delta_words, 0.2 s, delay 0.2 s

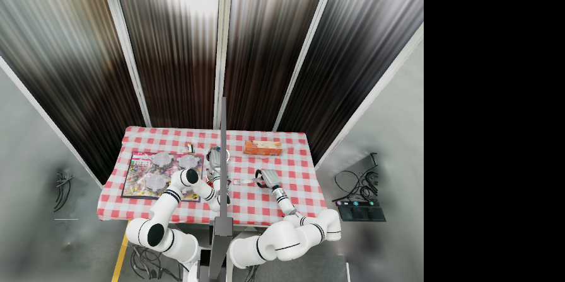R 278 1269 591, -70 70 11, -17 -31 93, 24, tips -21 100 109, -39 121 136, -35 88 77, -47 85 61, -66 89 51. L 39 1208 657, -10 97 21, 19 -19 96, 97, tips 9 74 136, 22 157 141, 29 86 94, 42 85 73, 60 88 60. Camera 1352, 2 83 56, 100 -2 0

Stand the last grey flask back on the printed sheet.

R right 9 down 8 near 1 tipaway 3 ccw 2 tipleft 2 close 24i500499500 L right 14 down 1 near 2 tipleft 2 open 6t500501500i500499500
